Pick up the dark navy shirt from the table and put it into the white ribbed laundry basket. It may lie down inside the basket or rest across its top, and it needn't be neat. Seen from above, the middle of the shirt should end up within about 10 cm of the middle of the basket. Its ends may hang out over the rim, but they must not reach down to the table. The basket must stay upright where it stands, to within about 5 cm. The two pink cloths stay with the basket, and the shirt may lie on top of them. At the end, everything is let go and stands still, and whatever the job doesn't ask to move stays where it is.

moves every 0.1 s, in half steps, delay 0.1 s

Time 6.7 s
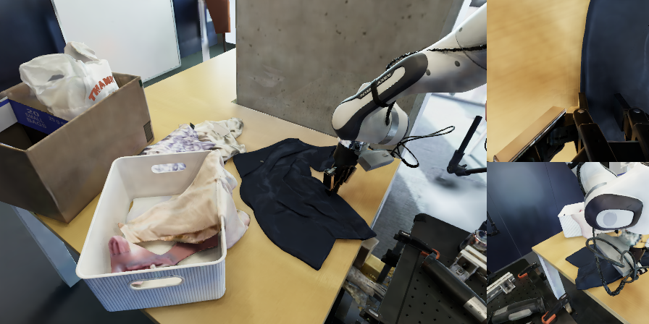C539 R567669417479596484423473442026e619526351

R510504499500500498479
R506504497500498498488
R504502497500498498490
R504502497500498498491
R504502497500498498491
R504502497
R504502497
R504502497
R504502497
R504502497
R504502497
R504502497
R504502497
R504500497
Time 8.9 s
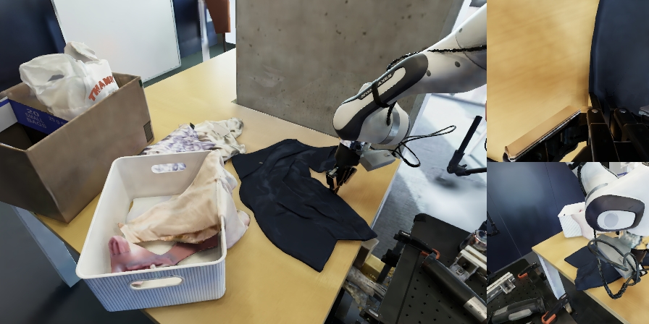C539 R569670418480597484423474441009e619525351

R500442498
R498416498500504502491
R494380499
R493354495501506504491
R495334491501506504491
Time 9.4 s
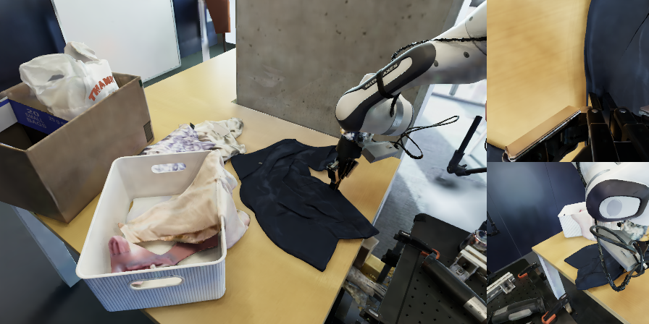C539 R568661418480596483424474441009e621521348

R494324487503508504491
R495320482503508504491
R493320479503508504491
R491322479503510504491
R489326479503510504491
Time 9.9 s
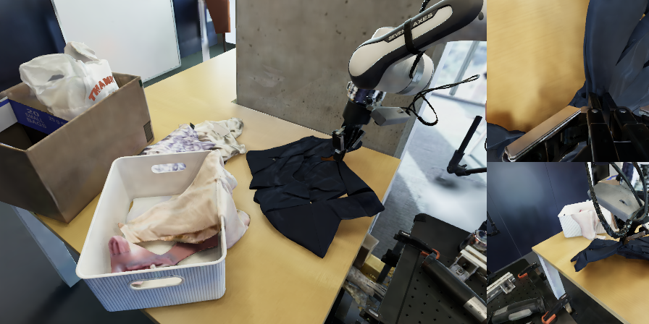C539 R566632419477596484424472442009e627509337

R485328478503510504491
R481328479503510506491
R473328480503510508491
R467326483503512508491
R463328483503512508491
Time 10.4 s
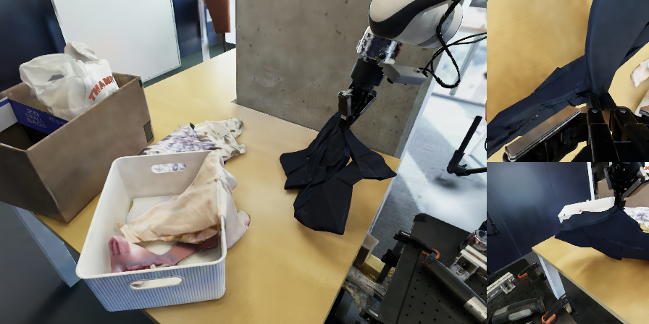C539 R564603416475596486422471445009e634500326

R459328484505512509491
R453332483505512509491
R451332481505514509491
R444334478504514512491
R440334476504514512491
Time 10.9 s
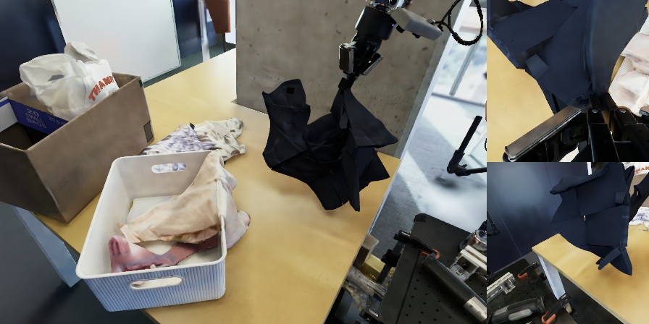C539 R557575413469595490420468449009e638495317

R436336475504514512491
R432338476504514514491
R419346471504516514491
R410354465504516514491
R390370455504516514491
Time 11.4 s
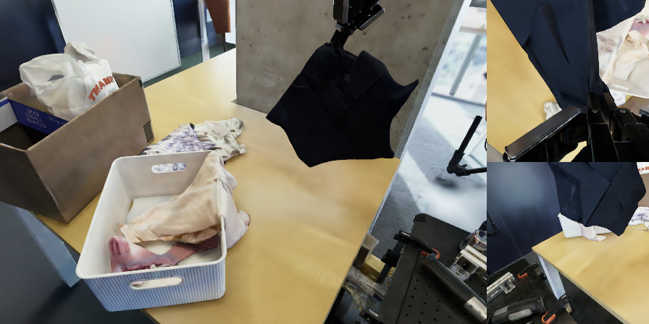C539 R546548408463593495418465455009e639494313

R380382451504516514491
R384410454504514512491
R390432464504512512491
R395450473504512512491
R417462488503510510491
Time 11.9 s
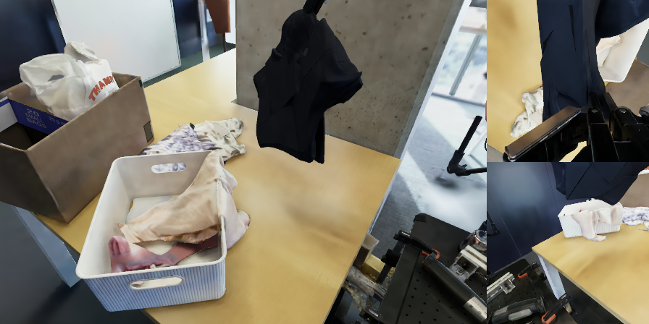C539 R527533398458591499417461460009e636494312

R415468488503510510491
R409470485504510512491
R398470477506510513491
R412472480504508512491
R412472478504508512491
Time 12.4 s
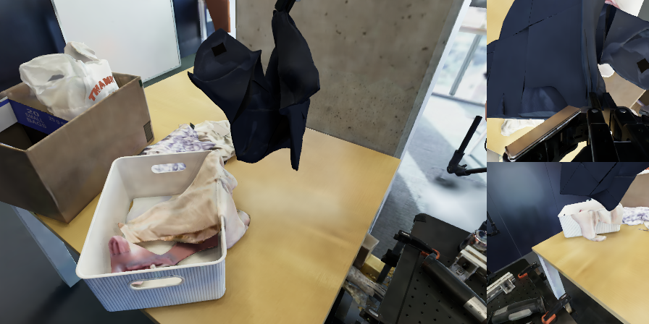C539 R514531393455590502416459463009e632496314

R408472479504508512491
R400472476504510514491
R414472480504508512491
R412472478504508512491
R408472477504508514491
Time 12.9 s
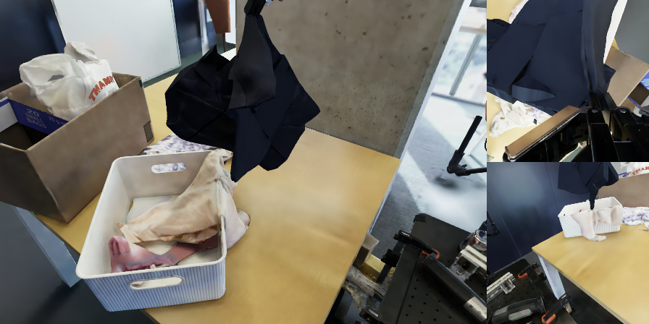C539 R500532387454588505416458465009e626498315

R397470475504510514491
R412472478502508514491
R410472477502508514491
R406470477502508514491
R397468475502510514491
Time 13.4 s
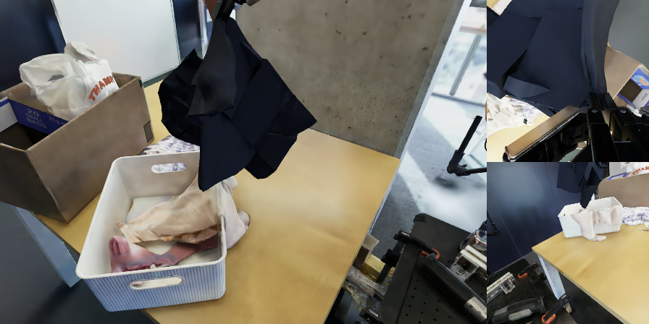C539 R487532382452587508416456468009e619501316

R412468478502508514491
R410470479502508514491
R415470482502508514491
R419468484502508514491
R425468485500506514491
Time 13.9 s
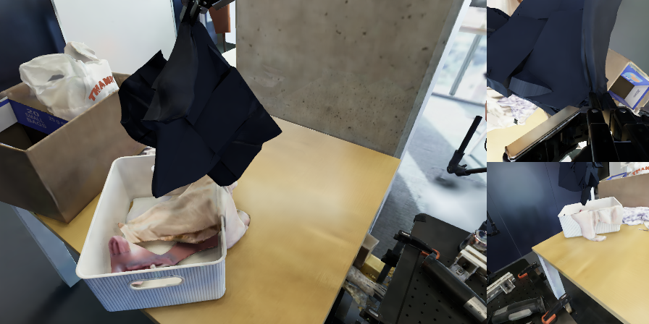C539 R474532377450586511416455470009e611506317

R442470492500506514491
R451470495500506512491
R455468496500506512491
R457468494500504512491
R460470492499504510491
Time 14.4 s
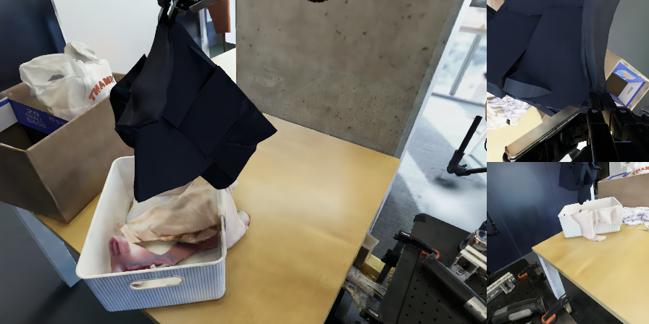C539 R466532374448585513417453471009e605511318

R465472493499504510491
R467472493499504508491
R469472494499504508491
R473472496499504508491
R479474497499504506491
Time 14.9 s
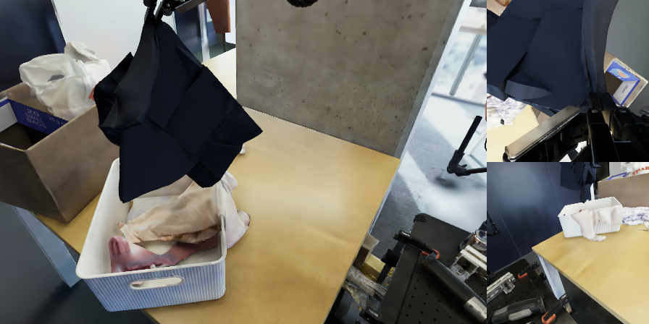C539 R462531373447584514417452471009e602514318

R488474498497504507491
R490474499497504507491
R494474499499502506491
R494474499499502506491
R496478499
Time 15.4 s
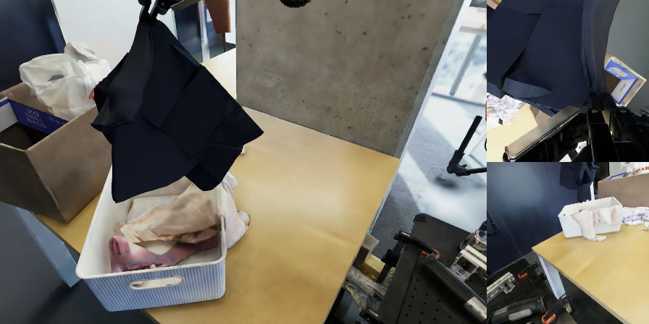C539 R460530373446583514418451472009e600516319

R496486499
R496494499
hold
R497502496
R499502496
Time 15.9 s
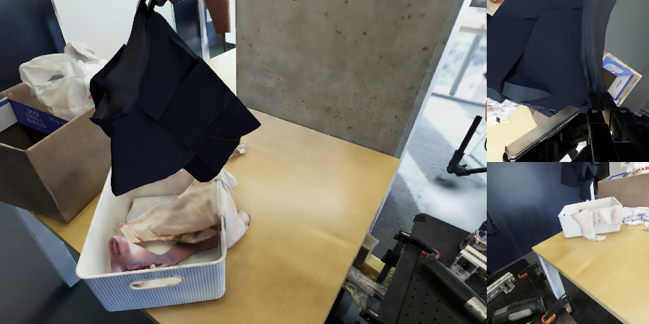C539 R460528373444582514418449473009e600516319

hold
hold
hold
hold
hold
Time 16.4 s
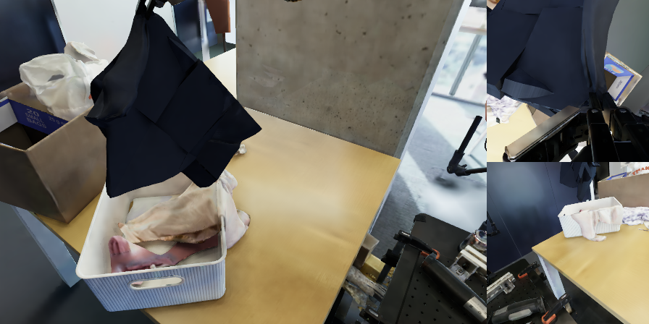C539 R459528373445582514418449473009e600516319

hold
hold
hold
hold
hold
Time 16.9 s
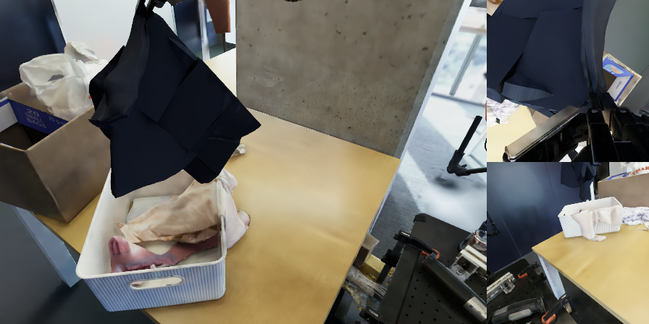C539 R459528373444582514418449473009e600516319

hold
hold
hold
hold
hold
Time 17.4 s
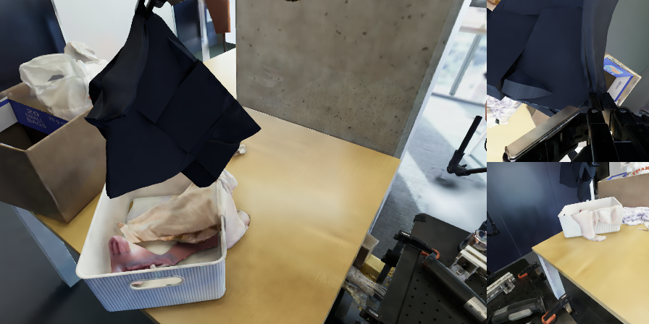C539 R459528372444582514418449473009e600516319

hold
hold
hold
hold
hold
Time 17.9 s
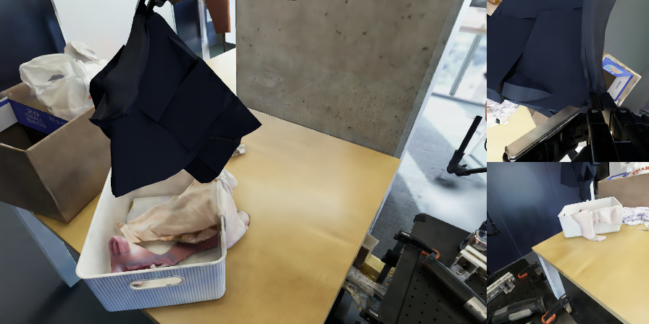C539 R459528373444582514418449473009e600516319

hold
hold
hold
hold
hold
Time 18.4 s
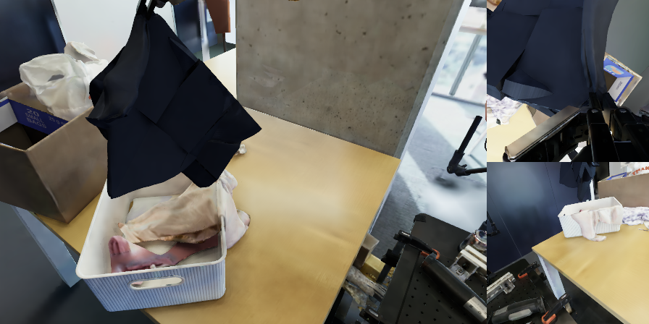C539 R460528372445582514418449473009e600516319

hold
hold
hold
hold
hold
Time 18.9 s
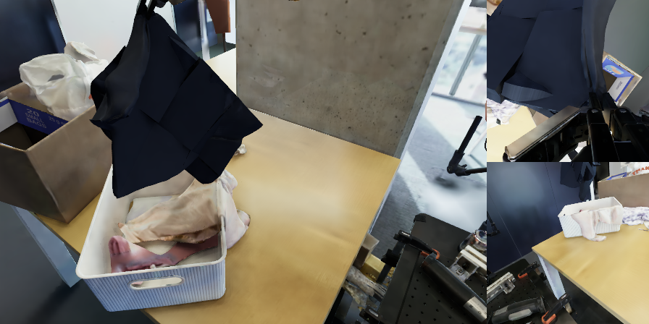C539 R460528373445582514418449473009e600516319

hold
hold
hold
hold
hold
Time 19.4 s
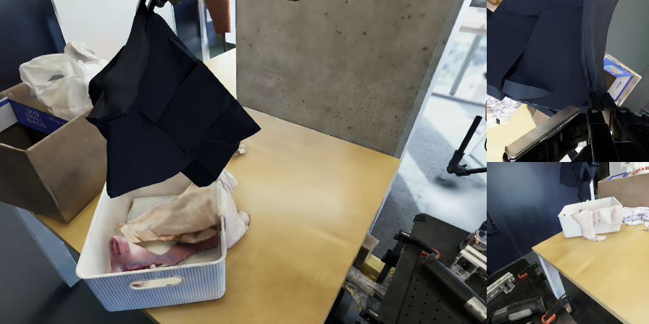C539 R460528373444582514418449473009e600516319

hold
hold
hold
hold
hold
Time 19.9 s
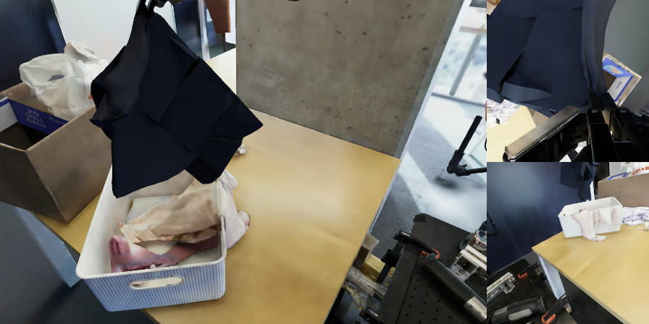C539 R460528373444582514418449473009e600516319

hold
hold
hold
hold
hold
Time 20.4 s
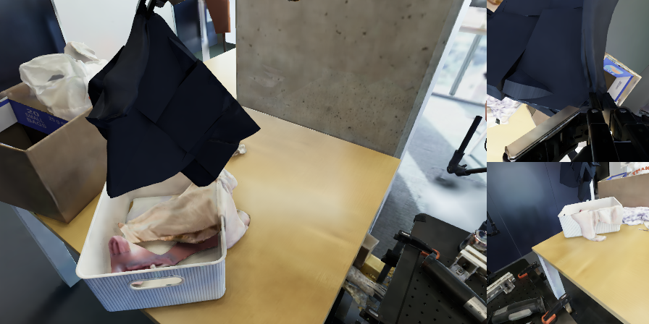C539 R460528373444582514418449473009e600516319

hold
hold
hold
hold
hold
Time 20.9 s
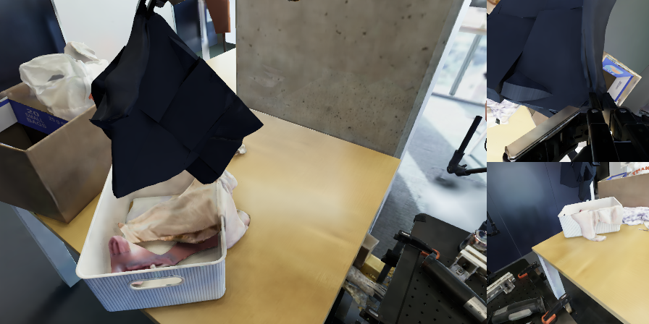C539 R460528373444582514418449473009e600516319

hold
hold
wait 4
R487522494498500498491
R476544485495500497491
R467568481493502497491
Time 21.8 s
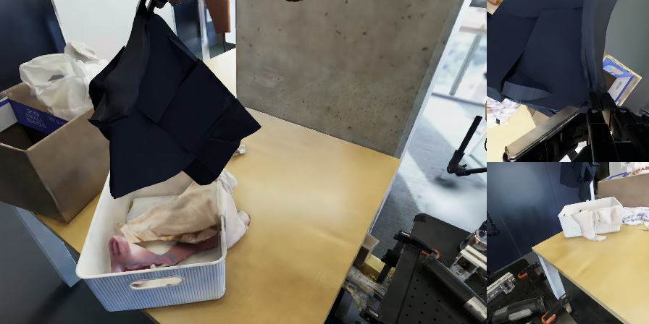C539 R459529372445582513418449473009e600516319

R460584477493502495491
R463578479493504497491
R467580483493504497491
R473582484493504497491
R478588485493506495491
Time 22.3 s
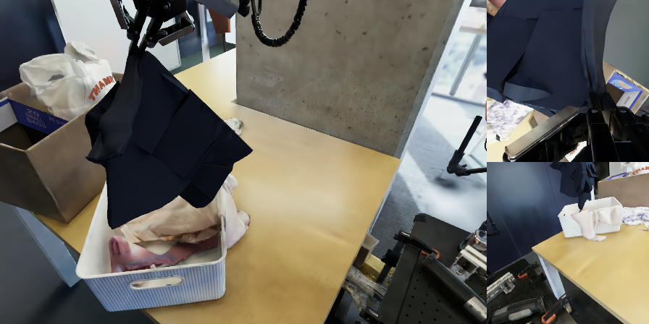C539 R454544369447584510417451473009e597520319

R484564488495506497491
R489566492495506497491
R493572493497504496491
R495584495497504496491
R497566494497504496491
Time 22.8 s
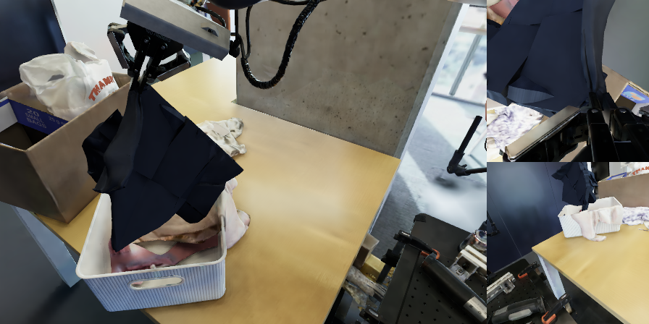C539 R452558368450586508415453475009e595521319

R499570496495504497491
R500574498495504495491
R500586498495504495491
R498564500497504496491
R498570500
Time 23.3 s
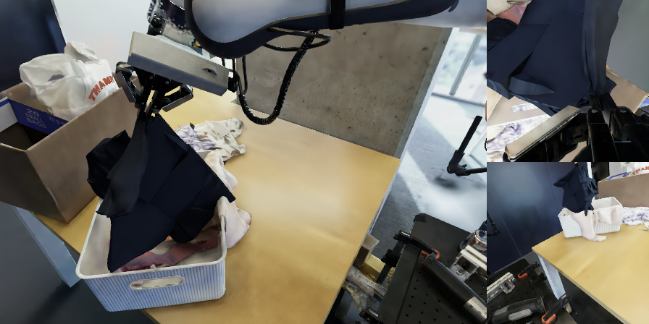C539 R452571367452588507414455476009e595522320

R498578498497504496491
R498584498497504494491
R497596496495504493491
R494604487495502493491
R493596479495500493491
